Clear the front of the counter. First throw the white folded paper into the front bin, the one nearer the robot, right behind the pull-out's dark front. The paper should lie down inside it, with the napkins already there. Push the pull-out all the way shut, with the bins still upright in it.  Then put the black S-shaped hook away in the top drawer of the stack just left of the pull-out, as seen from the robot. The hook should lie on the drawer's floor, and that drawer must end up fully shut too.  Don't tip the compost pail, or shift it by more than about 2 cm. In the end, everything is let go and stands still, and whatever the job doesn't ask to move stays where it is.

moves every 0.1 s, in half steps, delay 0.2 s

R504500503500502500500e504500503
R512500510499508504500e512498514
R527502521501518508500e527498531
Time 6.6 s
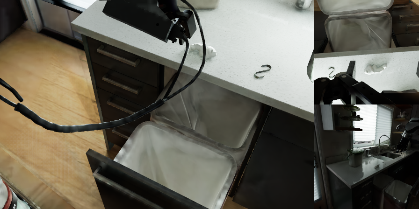C552 R506634401514596524417498555084e399569317

R545504536502530513500e546496552
R564506553501542516500e568498576
R582510569499552520500e586502600
R593518585498558522500e602512619
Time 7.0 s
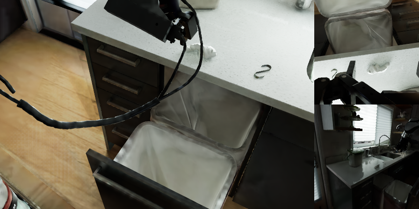C552 R509635403513596524424494564084e402569321

R599528596496564524500e611522636
R604540607494568525500e617536648
R602550615494572525500e620554656
R601562623492574523500e619570660
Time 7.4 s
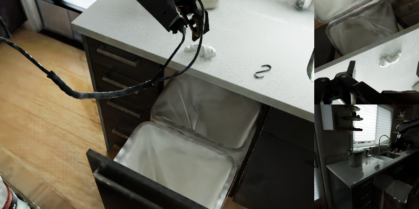C552 R520639415510597521447487584084e413570334

R594572628490574521500e613586661
R581580629487572518500e603600657
R569586629487568516500e594612650
R558590625486564512500e586620638
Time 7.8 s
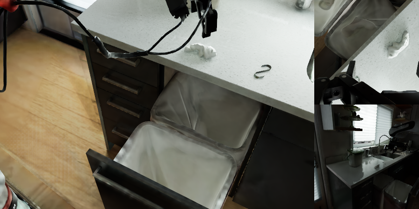C552 R533652433505599515487486598084e428580355

R547592619486558510500e574624624
R534590609487552506500e562624610
R524582597489544504500e553618594
R515570582489538504500e542606576
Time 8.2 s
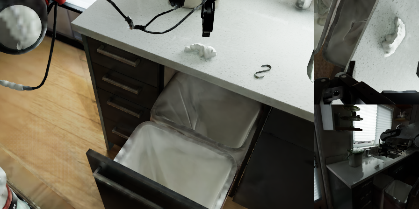C552 R537667449503600509516491598084e437593371

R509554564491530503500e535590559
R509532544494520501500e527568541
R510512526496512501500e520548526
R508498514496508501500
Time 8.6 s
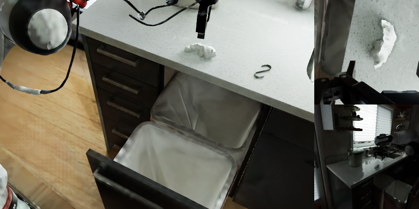C552 R537676458503600505529494596084e441603379

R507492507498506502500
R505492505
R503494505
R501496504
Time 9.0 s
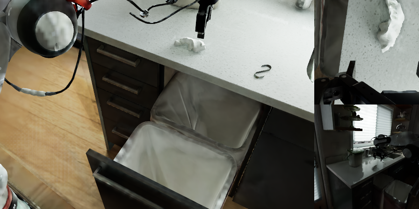C552 R538676459503600504530495595084e442606381

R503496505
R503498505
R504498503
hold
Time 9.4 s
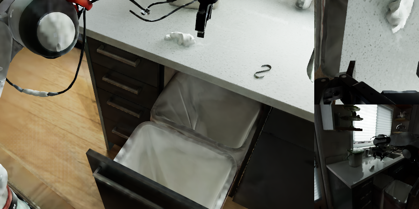C552 R538676459503600504531496595084e442607381

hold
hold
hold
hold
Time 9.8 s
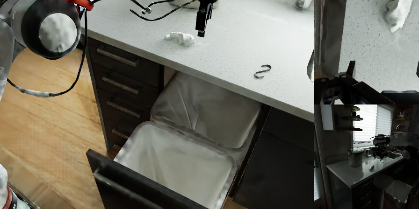C552 R538676460503600503532496595084e443608381

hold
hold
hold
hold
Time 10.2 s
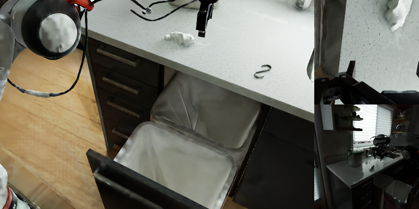C552 R538676460503600504533496594084e442608382

R479504515500504500500
R462510532500508502500
R441516551500512502500
R427522561500516502500
R434522554500514502500
R437534550500514502500
R441542547500516502500
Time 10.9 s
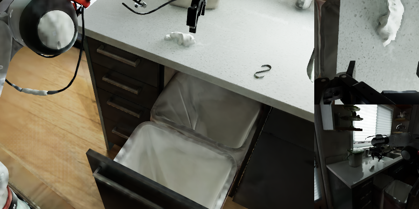C552 R529677469502600503539496592084e439608384

R460538532500512500500
R476550522500508498500
R492558513501506496500
R501550506
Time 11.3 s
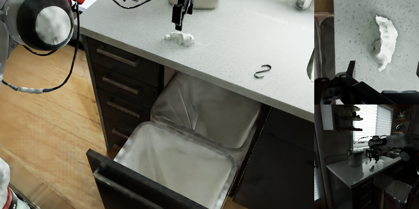C552 R522682473500600502543498590084e437610387

R503552505
R503548507
R503544509
R501540508
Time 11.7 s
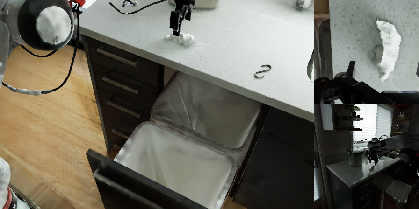C552 R522688473500600501544499590084e437611388

R501534508
R501530508
R499528508
R499528508
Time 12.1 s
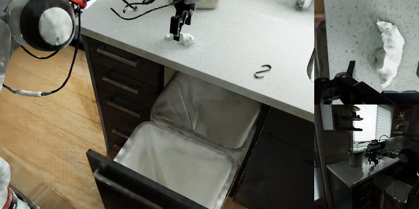C552 R522693474500600501545499589084e437612388

R499528506
R501524506
R501518506505500497460
R501512506505498497460
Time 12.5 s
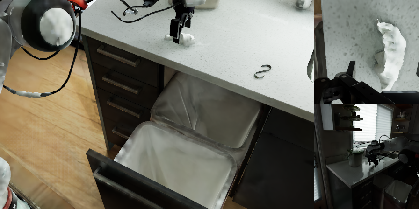C552 R522696474500600501545499589084e437613389

R499510506505498497460
R499508506505498497460
R499508506505498497460
R497506504502498498460
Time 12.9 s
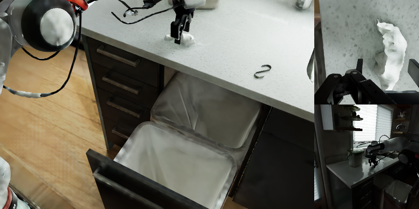C552 R523697474501600502545498589051e437613389

R496502501502498500460
R494498499500498500463
R496496497500498500471
R496496497500498500470
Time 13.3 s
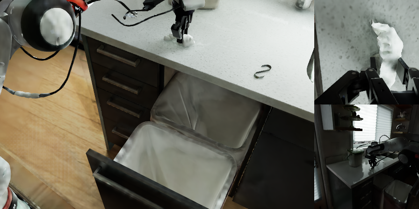C552 R523698475502600503545497589030e436613389

R497496495500500500470
R499496496
hold
hold
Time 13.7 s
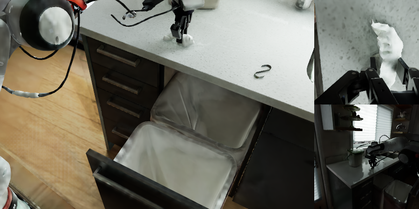C552 R522697475502600503545496589030e436612389

hold
hold
hold
hold
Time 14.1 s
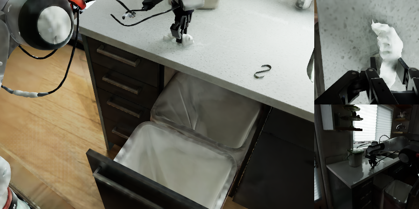C552 R522696475502600504544496590030e435610388

hold
R499474496500496500490
R497446491500490500490
R491420460498478500490
R486402427496468501490
R481424397493464503490
R476452380493464505490
R472480376493464505490
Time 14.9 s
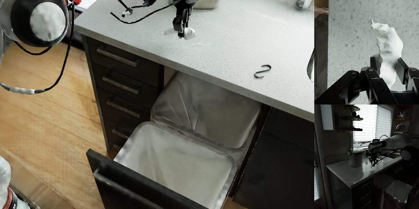C552 R523686470503600505532494594030e434604384

R476500378495466503490
R479508383498466500490
R481508385498466500490
R482504416498474500490
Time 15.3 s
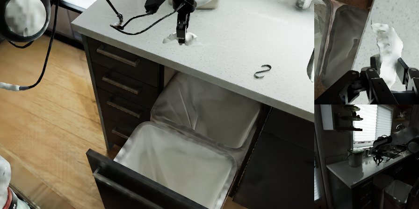C552 R521683454500600503515497599030e430593376

R484500416498474500490
R488500415498472498490
R492502403498470498490
R495500422498478498490
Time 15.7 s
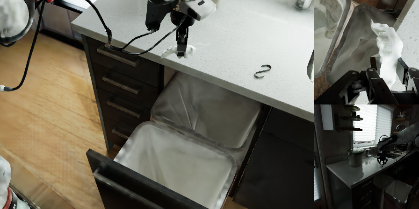C552 R519685440499600502499498600030e427585368

R496498418500478498490
R496496414500474498490
R498498402498470498490
R501496421498478498490
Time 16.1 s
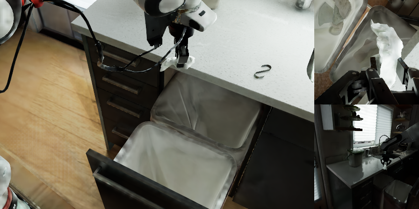C552 R517686429499600502486498599029e425580361

R500498419500478498490
R500500417500474498490
R500502405500470498490
R503500423500478498490
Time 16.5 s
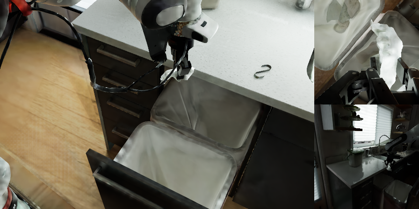C552 R516687419499600502475498597029e423577355

R503504421500476498490
R504510417499472496490
R505516410499470496490
R504528405498468498490
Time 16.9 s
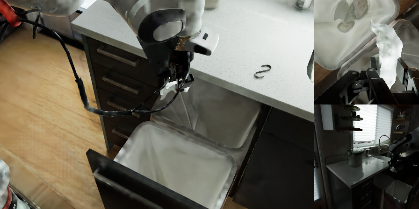C552 R515689406498600501460498592029e422575349

R504536405498466498490
R505540410498466498490
R507552420499468496490
R508560428501468496490
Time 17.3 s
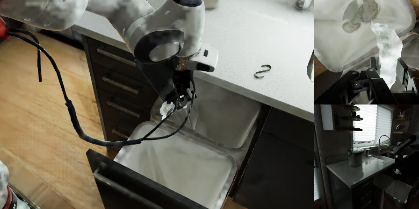C552 R514695395498600501447498585029e422573345

R509568433501468496490
R511578445500472498490
R516586454500474498490
R521596463498476498490
